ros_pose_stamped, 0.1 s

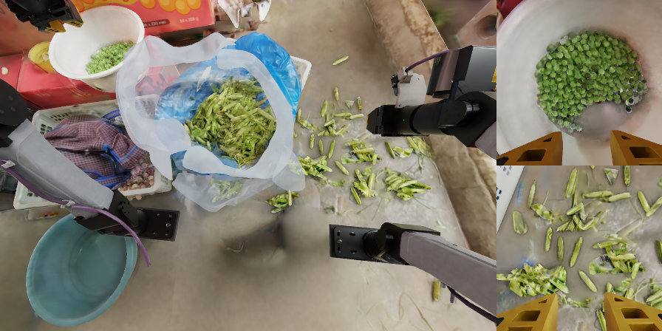R 300 -304 283, 46 5 -88, 8 -100 -2, 28. L 446 477 408, 38 20 -90, 46 -89 -1, 28. Camera 25 -16 737, 28 7 -96, 9 -99 -5
right_pose: {position: {x: 0.2995, y: -0.3044, z: 0.2827}, orientation: {x: -0.970, y: -0.035, z: -0.239, w: 0.019}}
right_gripper: {position: 0.0276}
left_pose: {position: {x: 0.4461, y: 0.4765, z: 0.4079}, orientation: {x: -0.948, y: -0.230, z: -0.213, w: 0.055}}
left_gripper: {position: 0.0277}

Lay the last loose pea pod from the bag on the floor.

right_pose: {position: {x: 0.3034, y: -0.3064, z: 0.2941}, orientation: {x: -0.967, y: -0.033, z: -0.253, w: 0.010}}
left_pose: {position: {x: 0.4459, y: 0.4766, z: 0.4077}, orientation: {x: -0.948, y: -0.231, z: -0.214, w: 0.055}}
left_gripper: {position: 0.0276}
